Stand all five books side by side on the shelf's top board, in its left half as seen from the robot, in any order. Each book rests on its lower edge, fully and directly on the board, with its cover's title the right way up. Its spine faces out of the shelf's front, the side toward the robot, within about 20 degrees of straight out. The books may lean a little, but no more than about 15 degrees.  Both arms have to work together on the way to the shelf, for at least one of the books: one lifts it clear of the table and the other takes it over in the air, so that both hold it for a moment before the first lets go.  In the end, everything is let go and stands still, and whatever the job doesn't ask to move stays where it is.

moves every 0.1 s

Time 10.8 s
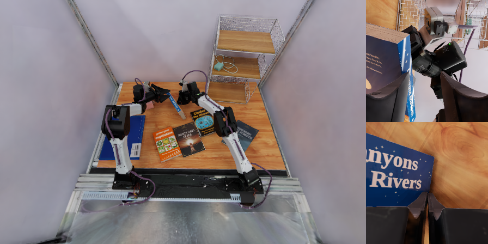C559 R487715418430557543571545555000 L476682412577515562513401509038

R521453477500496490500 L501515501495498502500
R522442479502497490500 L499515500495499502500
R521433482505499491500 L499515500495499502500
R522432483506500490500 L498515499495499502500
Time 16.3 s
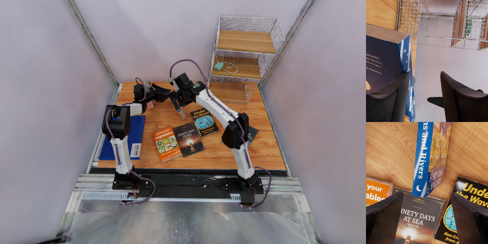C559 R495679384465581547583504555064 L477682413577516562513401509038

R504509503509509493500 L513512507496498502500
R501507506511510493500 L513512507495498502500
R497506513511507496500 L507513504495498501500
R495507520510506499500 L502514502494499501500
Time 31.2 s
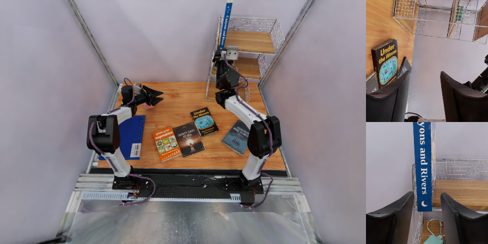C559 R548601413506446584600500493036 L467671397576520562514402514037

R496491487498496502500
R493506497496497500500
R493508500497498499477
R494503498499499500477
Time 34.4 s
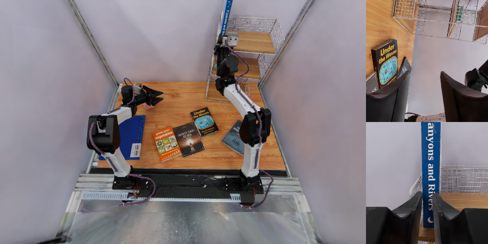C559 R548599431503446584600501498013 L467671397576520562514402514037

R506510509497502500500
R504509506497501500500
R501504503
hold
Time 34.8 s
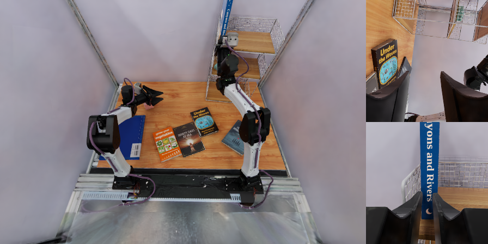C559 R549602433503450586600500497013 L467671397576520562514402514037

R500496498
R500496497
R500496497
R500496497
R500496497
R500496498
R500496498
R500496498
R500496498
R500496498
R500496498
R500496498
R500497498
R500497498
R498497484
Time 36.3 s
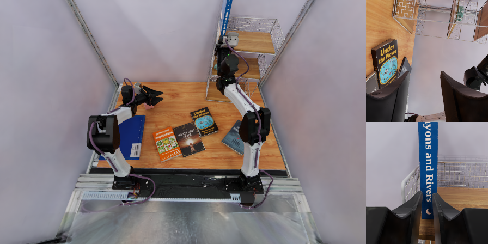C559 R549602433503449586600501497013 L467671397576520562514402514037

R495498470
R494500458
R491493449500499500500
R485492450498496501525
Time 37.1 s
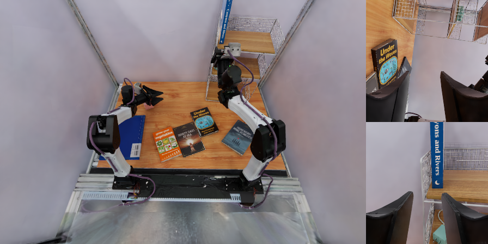C559 R544606413499458591600505504038 L467671397576520562514402514037

R472551479474486502500
R470553478474485502500
R469553476474484501500
R469553474474483501500
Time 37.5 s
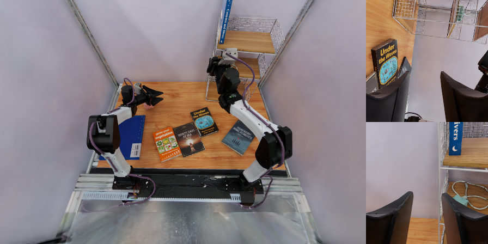C559 R538617408489478597599510513038 L467671397576520562514402514037

R469553473474483502500
R469553472473483502500
R468554471473483502500
R469554470473483502500 L498503496499499501500
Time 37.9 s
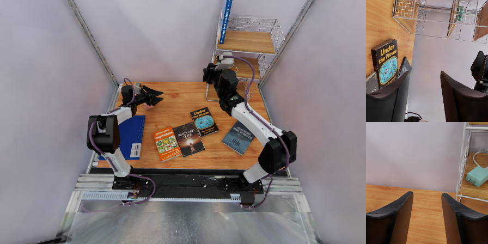C559 R531628402477498597596517523038 L467671397576520562514402514037

R470555468473483502500 L497506491498499503500
R470554467473483502500 L493512479497499507463
R470553465474483502500 L489521468494498511463
R470551464474483503500 L485532460491497514475
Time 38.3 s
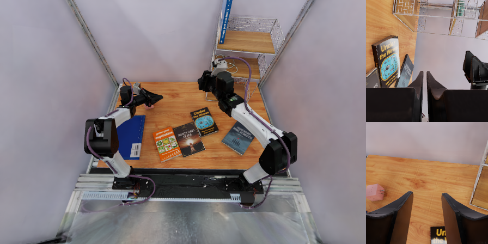C559 R524640396464518592591526531038 L466669392575522562519402512000

R471550464474484503500 L481540459489496516500
R472550464474484503500 L480545458487495517500
R471551464474484503500 L479549457486495518500
R470552464474483503500 L480549455486496518500
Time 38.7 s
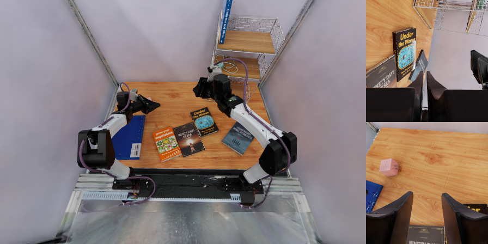C559 R517649388452533581586537536038 L462674381569535563531407517000

R470555465473483502500 L479549455486496518500
R470558465472483502500 L479549454486496518500
R470558465472483502500 L479550453485496518500
R470553464473483502500 L479549452485496518500
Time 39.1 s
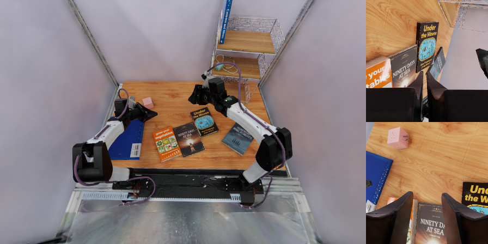C559 R510663382441548565580548537038 L458681369562548562544413524000

R470549464474483503500 L479548451485496518500
R470546463474483503500 L478548450485496518500
R470543464474483504500 L478549450485496518500
R470540464475483504500 L478549449484496519500
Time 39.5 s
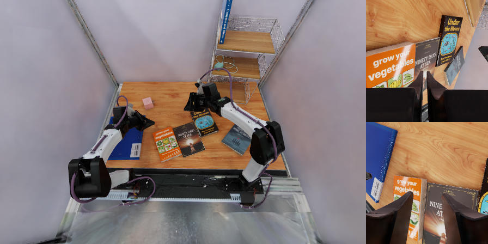C559 R504676374433559545574558534038 L453687358552560561555422530000

R470537464475483505500 L478549449484496519500
R471536463476483505500 L478548448483496518500
R471536463475483505500 L479548447483497518500
R473535463476483505500 L481547448483497517500
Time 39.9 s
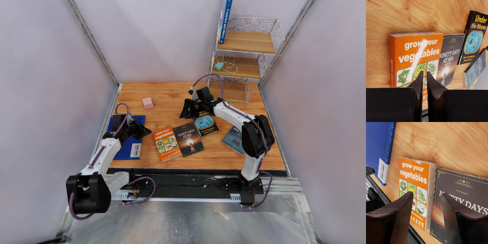C559 R496687367426563524567567530038 L448694346540570559564433536000

R475531465477484505500 L483544451484498516500
R480524468481486504500 L485540458485498514500
R483518471483488504500 L488534466486499511500
R485513474485489504500 L490530472487499508500
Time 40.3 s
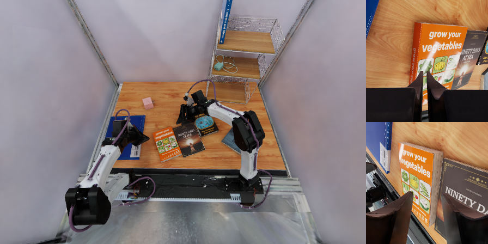C559 R491695362423563506563574525038 L445698339531576557570441541000

R486511476487490504500 L492528476488499506500
R488511478488491503500 L493526477489499505500
R490511478489492502500 L494525479490500505500
R491509480490493502500 L495524480490500504500
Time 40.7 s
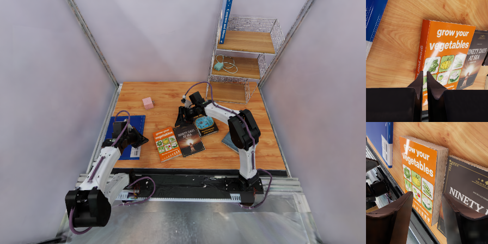C559 R489698359421562499560577523038 L444700337528578556571444543000

R492508481490493502500 L496523482490500504500
R492508481490493502500 L497522482490500503500
R492509481490493502500 L497521483490500503500
R493507482491494501500 L497521484490500503500
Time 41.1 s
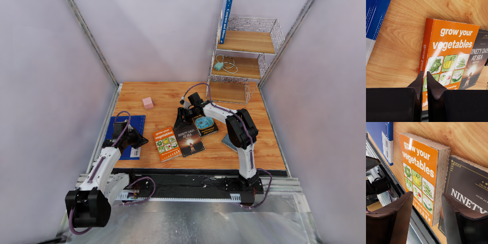C559 R488700358421561494559578522038 L443701335527580554572446544000

R495505483492495501500 L497519485491500502500
R496502485493495501500 L498513490494501502500
R496501486494496501500 L499507494497501501500
R496501486494496501500 L499502499
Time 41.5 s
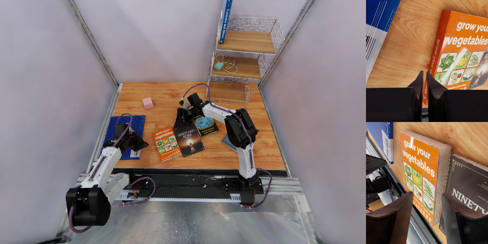C559 R487701357421560492558579521038 L443705332526584548573450547000

R497503486494496501500
R497503487495496500500
R498503491496497500500
R500501495 L501499501
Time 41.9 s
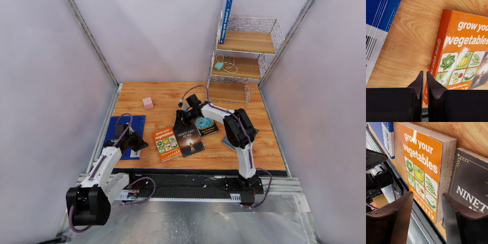C559 R486702354421560487557580518038 L443705332526584548573451546000

L501499501
hold
R501499502 L501499501
R501499502 L501499501
R501499502
R501499502 L501498501
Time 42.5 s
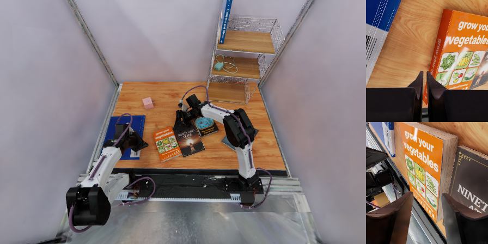C559 R486701353421560486557580518038 L443706332526584548573451547000

R501499502 L501498501
R501499502 L501498501
L501498502
R500499502 L501498501
L500498501
L500499502
L500499501
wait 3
R496506499 L500509503
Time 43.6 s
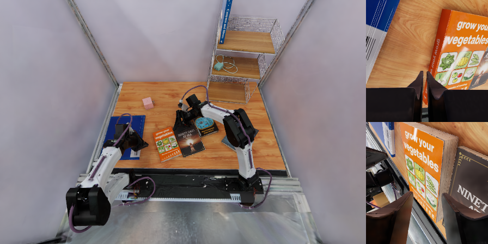C559 R486701354421559486557580519038 L443705332526583549573450546000

R492514497 L500519505500501500500
R490519497 L500525506
R489524494499502499500 L500526506
R491528492498502498500 L501518508
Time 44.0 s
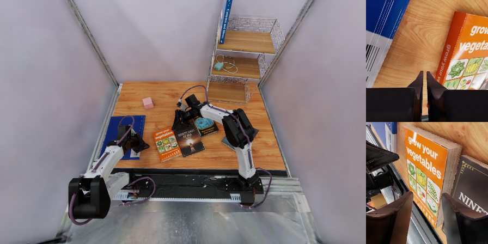C559 R484701355419558488555581522038 L443712332527585546573451547000

R494530491497502497500 L501512509503501500500
R497528492497501497500 L502510507
R498527493497501497500 L502510505
R495526492497499497500 L502509503
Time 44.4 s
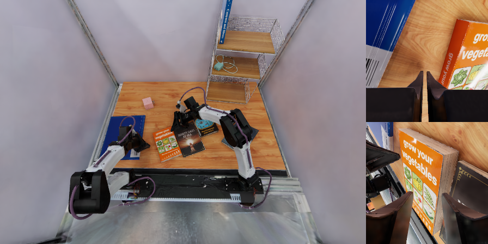C559 R482705354419558488555581522038 L443715334527583548573450546000

R491525490497496497500 L502508502
R485524489497492497500 L501506501
R479519491498488497500 L501504500
R479514491498487498500 L500503500
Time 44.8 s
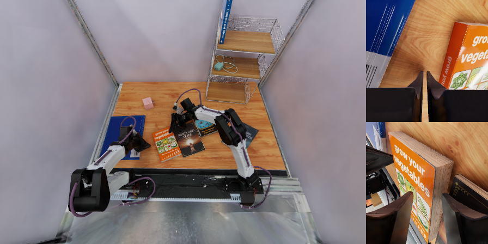C559 R478710355421559484555580524038 L443716335527583549573449545000

R483513489498486499500 L500503499
R491513484496488498500 L500503498
R495512483495490498500 L500503498
R496510481495493498500 L502501500
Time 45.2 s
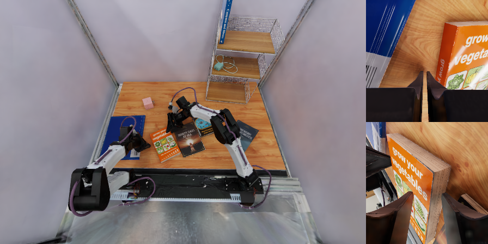C559 R474711356423560478553579530038 L444717335527583548574449545000

R494508480495495498500 L503501501
R489508477495496499500 L505499503
R485508476495496499500 L506496506
R484506476495497500500 L505495507
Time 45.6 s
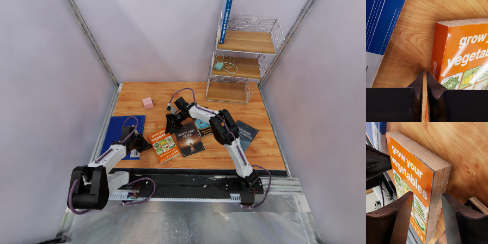C559 R472711353424560476552579531038 L446717334529584546574450545000

R484504479494498501500 L503493509
R487495482491498505500 L501493510501498502500
R487486482489497509500 L501493510
R487477481485496514500 L501493509
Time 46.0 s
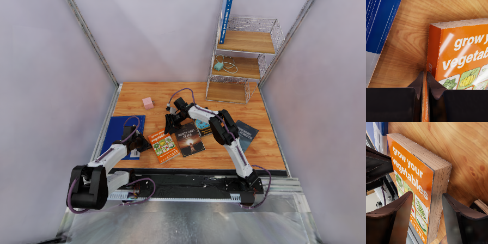C559 R471711353423560476552580530039 L446717334527585546575451545000

R487468480482494519500 L501493509
R488465478481493521500 L501493509503498500500
R489466476481491520500 L501493509503498500500
R490473474483491516500 L501493509503498500500
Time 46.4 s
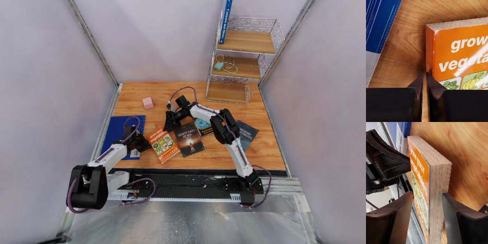C559 R470705355416547473541588524039 L446717334527585546575452546000

R491477473484491513500 L501493509503499500500
R490479472484491513500 L501493509503499500500
R490479471484490513500 L501493509503499500500
R490478470483489514500 L501493509503499500500
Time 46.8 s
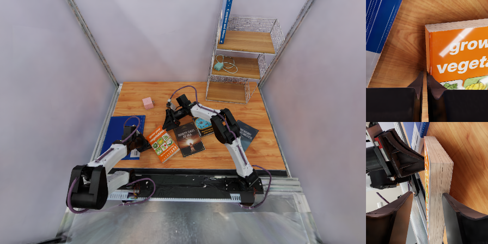C559 R468699355412537470532593520039 L446717334527585546574452546000

R489478468482488514500 L501493509503499500500
R488480468483488512500 L501493509503499500500
R486483467485488510500 L501493509503500500500
R485488467487488506500 L501493509503500500500
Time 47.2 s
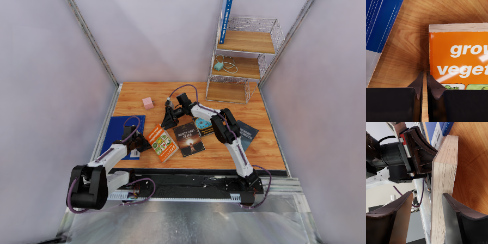C559 R467693354410526465522597514039 L446717334527585545574452547000

R483492468490489503500 L501493509503500500500
R482495469491489501500 L501493509503500500500
R479496469492490500500 L501493510503500500500
R479499470492490499500 L501493509503500500500
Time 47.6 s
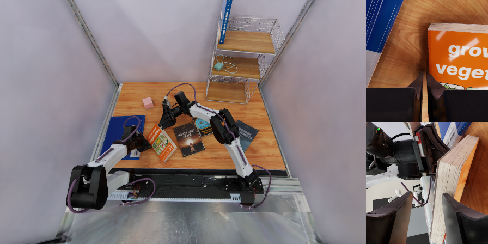C559 R464687352411520459516598513039 L446717334527585545574452547000

R480503471492491497500 L501493509503500500500
R481507473492492496500 L501493509503500500500
R481511474492493495500 L501493509503500500500
R482513475492494494500 L501493509503500500500
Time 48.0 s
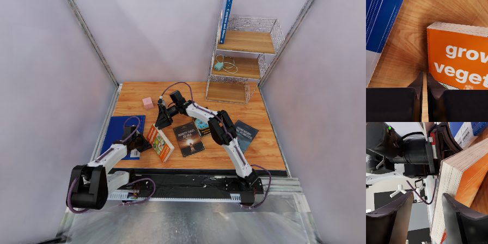C559 R459683349413517454513598513039 L446717334527585546574452547000

R481514475492494494500 L501493509503500500500
R481516476493495493500 L501493509503500500500
R482517476493495493500 L501493509503500500500
R486519480493497493500 L501493509504500500500
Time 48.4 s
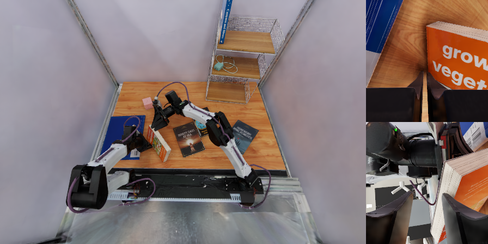C559 R455681346415517451512598513038 L446717334526585545574452547000

R490521483493498493500 L501493509504500500500
R494523487493499493500 L500493508503500500500
R495523490494499493500 L500493508503500500500
R496523490495499493500 L498488504502500502500
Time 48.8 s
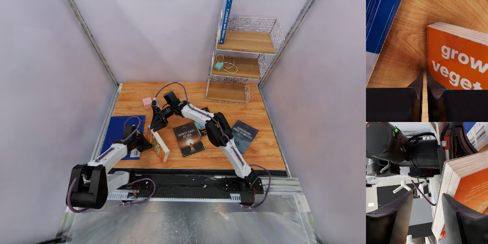C559 R454680344415517449513599511038 L447717335526585545574452547000

R496523490495499494500 L497482499501500503500
R496523490495499494500 L496473489499500506500
R496523491496499494500 L494469477496499509500
R497522492496500494500 L495471464492497509500
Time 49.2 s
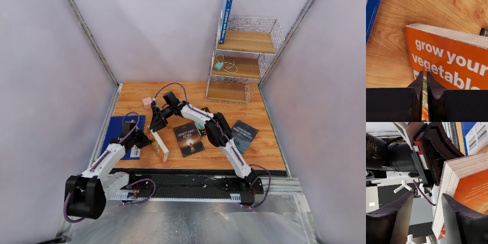C559 R453680343416517449513599511038 L448705337525582552576450541000

R498522493496500494500 L495477456489495509500
R499522494496500494500 L497482452489492508500
R499522494496500494500 L498482453490490507500
R499522494496500494500 L499481455492489506500
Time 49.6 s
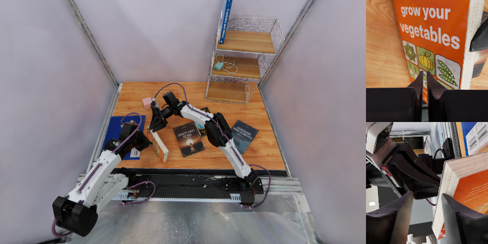C559 R453680343416517449513599511038 L452694328523582553577452541000

R499522494496500494500 L497480459493487506500
R499522494496500494500 L495480462494485507540
R499522494496500494500 L493480464495484507540
R499522494496500494500 L491480467496483508540
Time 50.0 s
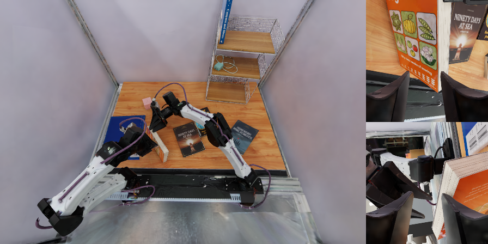C559 R453680343416517449513599511038 L459682319523580555575449542040

R499522494496500494500 L488479470498482509527
R499522494496500494500 L488484477498482511523
R499522494496500494500 L488489485498481515514
R499522494496500494500 L492502499496483520500
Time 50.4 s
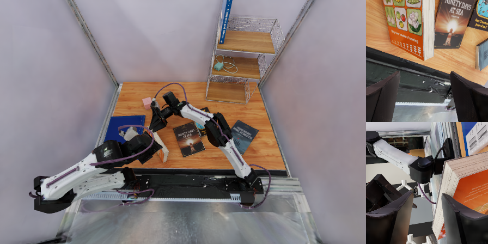C559 R453680343416517449513599511038 L465672310520581554573450547064

R499522494496500494500 L493509508496485522500
R499522494496500494500 L493513513497488522500
R499522494496500494500 L492512511497492519500
R499522494496500494500 L491509508498495517500
